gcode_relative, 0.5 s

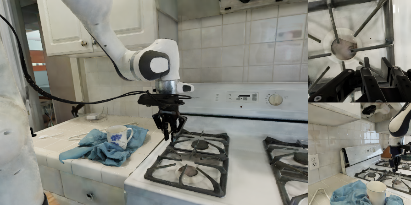R 454 -76 102, 1 -1 -100, -13 99 -1, 21. Camera -29 -453 377, 72 66 -22, 67 -74 -6

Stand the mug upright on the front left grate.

G91 G1 X-20.4 Y64.8 Z23.4 A3.4 B0.6 C-6.1 S33.2
